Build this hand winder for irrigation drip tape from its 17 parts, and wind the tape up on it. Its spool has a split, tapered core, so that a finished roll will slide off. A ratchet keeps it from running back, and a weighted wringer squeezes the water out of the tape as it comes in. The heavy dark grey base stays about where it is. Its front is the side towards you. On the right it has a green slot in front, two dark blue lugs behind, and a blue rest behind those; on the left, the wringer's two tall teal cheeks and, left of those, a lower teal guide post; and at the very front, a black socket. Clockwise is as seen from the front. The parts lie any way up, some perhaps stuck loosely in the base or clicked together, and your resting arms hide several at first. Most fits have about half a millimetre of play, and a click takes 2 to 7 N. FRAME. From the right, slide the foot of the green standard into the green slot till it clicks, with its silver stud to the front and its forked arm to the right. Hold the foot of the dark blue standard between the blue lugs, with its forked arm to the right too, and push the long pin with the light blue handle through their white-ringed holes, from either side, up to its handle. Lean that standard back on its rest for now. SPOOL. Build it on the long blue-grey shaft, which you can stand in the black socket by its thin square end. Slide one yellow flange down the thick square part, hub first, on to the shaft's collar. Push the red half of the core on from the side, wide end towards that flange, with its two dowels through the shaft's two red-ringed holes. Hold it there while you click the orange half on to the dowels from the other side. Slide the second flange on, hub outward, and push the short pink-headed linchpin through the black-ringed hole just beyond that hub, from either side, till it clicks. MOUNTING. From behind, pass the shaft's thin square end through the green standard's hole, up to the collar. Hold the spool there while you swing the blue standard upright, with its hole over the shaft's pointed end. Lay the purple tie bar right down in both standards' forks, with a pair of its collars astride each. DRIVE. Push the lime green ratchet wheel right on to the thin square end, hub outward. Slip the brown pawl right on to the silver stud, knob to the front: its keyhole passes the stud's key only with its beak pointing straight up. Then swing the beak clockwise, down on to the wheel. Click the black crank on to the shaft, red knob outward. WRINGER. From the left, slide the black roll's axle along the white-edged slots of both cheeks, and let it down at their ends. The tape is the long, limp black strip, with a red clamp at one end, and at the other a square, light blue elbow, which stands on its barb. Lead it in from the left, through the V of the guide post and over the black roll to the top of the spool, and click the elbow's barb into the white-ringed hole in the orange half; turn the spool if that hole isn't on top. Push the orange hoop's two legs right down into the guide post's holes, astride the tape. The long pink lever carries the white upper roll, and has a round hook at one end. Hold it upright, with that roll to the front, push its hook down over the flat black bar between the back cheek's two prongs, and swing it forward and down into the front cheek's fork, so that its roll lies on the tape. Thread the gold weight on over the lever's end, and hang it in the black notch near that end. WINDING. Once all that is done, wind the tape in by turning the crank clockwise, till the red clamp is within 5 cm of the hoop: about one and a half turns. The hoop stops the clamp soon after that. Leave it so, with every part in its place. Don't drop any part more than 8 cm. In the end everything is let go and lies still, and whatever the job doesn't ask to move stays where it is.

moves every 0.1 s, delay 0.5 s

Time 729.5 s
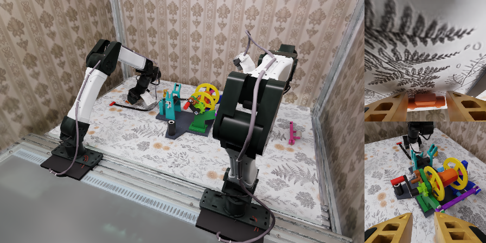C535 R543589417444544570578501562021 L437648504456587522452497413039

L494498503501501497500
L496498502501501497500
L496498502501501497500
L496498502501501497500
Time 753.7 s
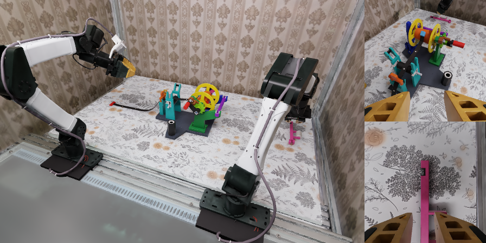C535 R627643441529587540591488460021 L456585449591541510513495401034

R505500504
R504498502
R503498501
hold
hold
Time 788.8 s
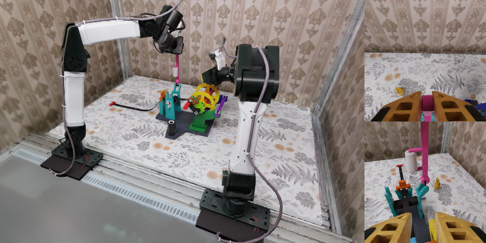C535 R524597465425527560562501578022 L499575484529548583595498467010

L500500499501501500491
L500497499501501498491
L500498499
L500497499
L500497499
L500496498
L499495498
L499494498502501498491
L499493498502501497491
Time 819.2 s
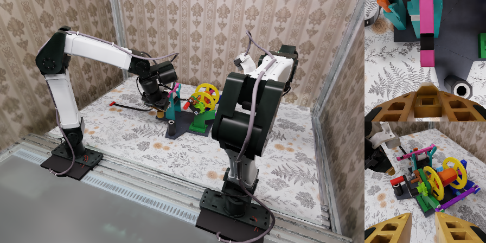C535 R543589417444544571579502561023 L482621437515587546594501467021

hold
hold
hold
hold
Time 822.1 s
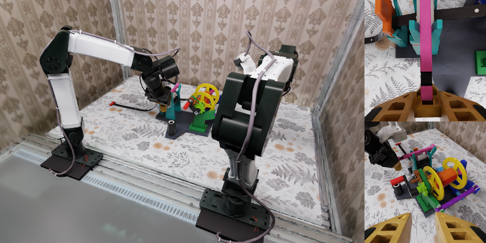C535 R543589417444544571579502561023 L484618444517584551595501467021

L504499504
L504498505
L504498505
L504498506
L504498508
L500500500500500500490
hold
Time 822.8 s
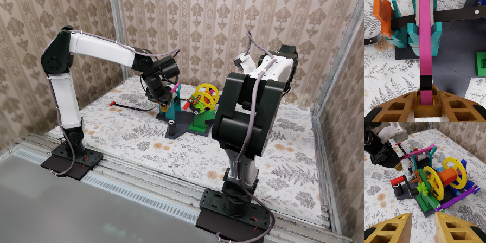C535 R543589417444544571579502561023 L485618445517584551594501467021

hold
hold
L500497501501499498490
L500495500501497496490
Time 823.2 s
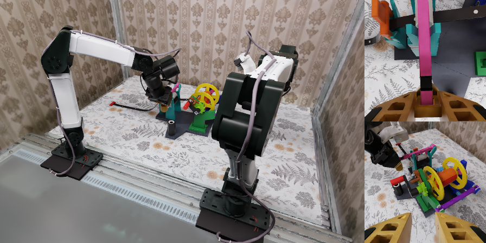C535 R543589417444544571579502561023 L485618445518585550594501466021

L499497499501497496490
L498499498501497497490
L498499498501498497490
L498499498501498498490
L497499499501498498490
L497499499501498498490
L497499499501498498490
L498499498501498498490
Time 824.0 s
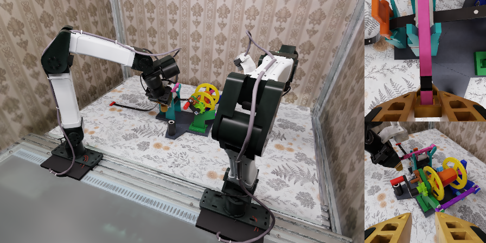C535 R543589417444544571579502561023 L485618445518585550594500466021

L497499499
L497499500
L497499500
L497499500
L497499500
L497499500
L497499500
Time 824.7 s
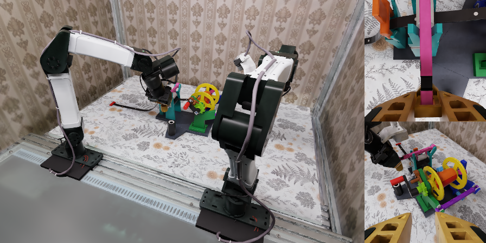C535 R543589417444544571579502561023 L485618445519584550595498468021

L498499500
L498499500
L498499500
L498499500
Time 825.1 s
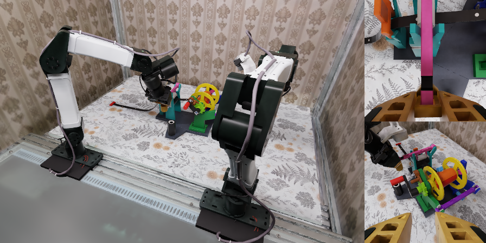C535 R543589417444544571579502561023 L485618445519584551595498469021

L498500499
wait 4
L501499501
L503499502500501500490
L504499504
L505498505
L505498506
L506498507
L507498507
L508498509
L509498510
L510498511500502499490
L510498512
L511498514
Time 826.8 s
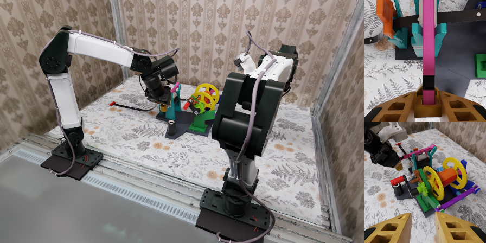C535 R543589417444544571579502561023 L484618445518584551595499469021

L510498515
L509499516
L509499516
L500500500500500500490
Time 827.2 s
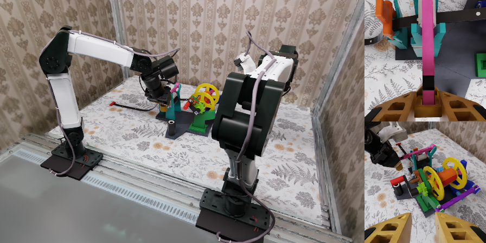C535 R543589417444544571579502561023 L484618445518584551595499467021

hold
hold
L499500502
L499500501500498499490
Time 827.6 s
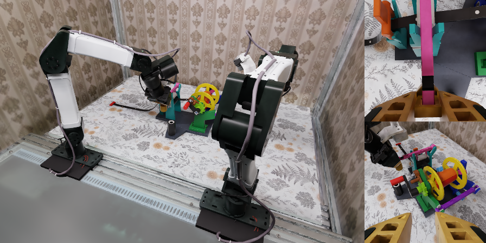C535 R543589417444544571579502561023 L484618445518584550594500466021

L500500499500497498490
L500500499500497498490
L500500500500497498490
hold
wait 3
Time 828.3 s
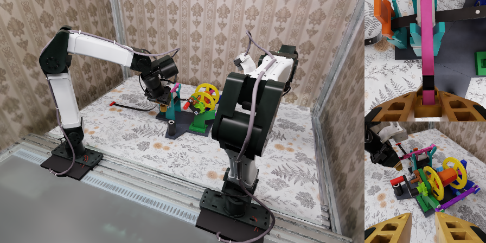C535 R543589417444544571579502561023 L484618445518585550594499467021

hold
L501499501
L501498501
L501499501
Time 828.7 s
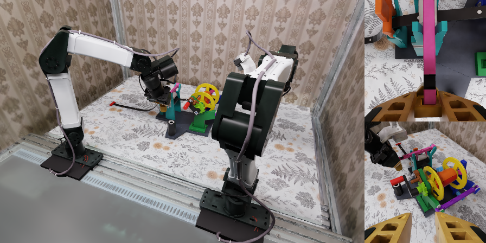C535 R543589417444544571579502561023 L484619445518585550595499468021

L501499501
L501499501
L502499501
L502498501
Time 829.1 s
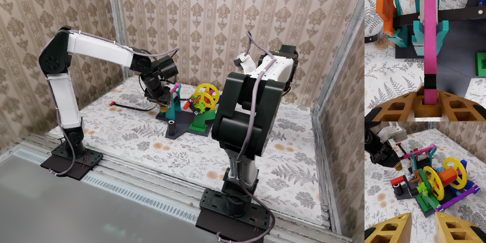C535 R543589417444544571579502561023 L484619445518584550595499469021

L502498501
L502498501
L502499501
L502498501
L502498501
L502499501
L502499501
L502499500
L502499500
L502498500
L502499501
L502499501
L502499500
L503496500501501498490
L504494500501501497490
L504496500
L504497500501501498490
L504498500
L503499500
L503499500
L503499500
L503499500
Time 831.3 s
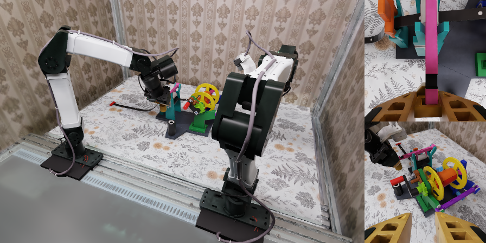C535 R543589417444544571579502561023 L484618445518584551595498469021

L502499500
L502499500
L502499500
hold
L498502498
L498503497
L497503497
L498503497
L498503497
L498503497
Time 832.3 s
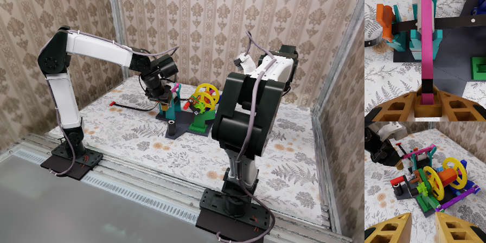C535 R543589417444544571579502561023 L485617445521583552595496469021

L498503497
L498503497
L498503497
L498503498
L498502498
L498502498
L498502498
L498502498
L498502498
L498502498
L498501499
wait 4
L502500502
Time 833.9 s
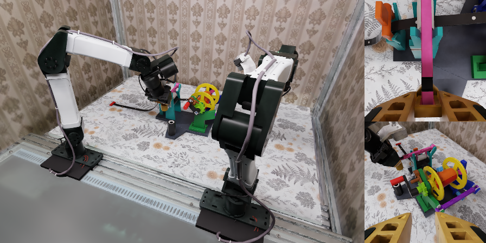C535 R543589417444544571579502561023 L485618445520583552595497468021

L504499504500501500490
L505499505
L505499507
L506499508
L507499509
L508499510
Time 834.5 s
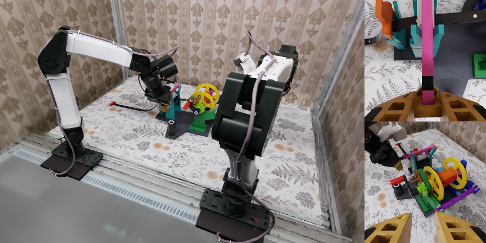C535 R543589417444544571579502561023 L485618445520584551595497468021

L508499512
L509499514
L509499515
L509499514
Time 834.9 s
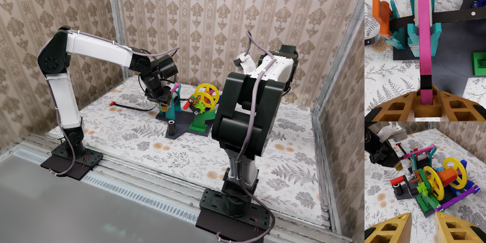C535 R543589417444544571579502561023 L485618444520584551594498466021

L509500515
L509500514501497499490
L509500514501497499490
L508500514502497499490
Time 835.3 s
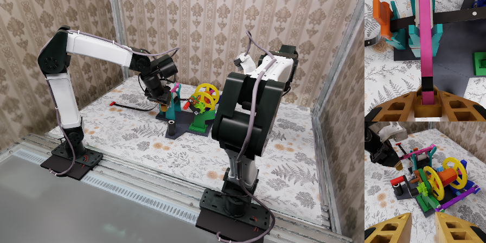C535 R543589417444544571579502561023 L485618445520584550594498465021

L508500513502497499490
L508500512502497499490
L508500512502497499490
L507500511502497499490
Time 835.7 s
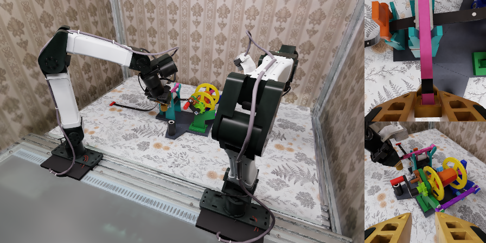C535 R543589417444544571579502561023 L485618445521584549594498465021

L505499508502498498490
L503499506
L502499504
L502499502
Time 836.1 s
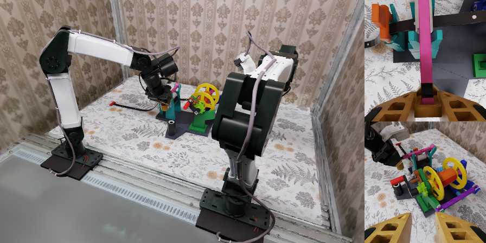C535 R543589417444544571579502561023 L485618446520585549594498465021

hold
hold
hold
hold
